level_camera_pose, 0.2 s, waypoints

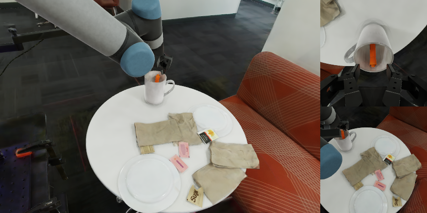R 15 414 679, 14 91 40, -95 0 32, 51. Camera 577, 5 67 74, 100 -8 0
R504603420514591540405500532051

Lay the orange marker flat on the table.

R504607421513591540405500530023
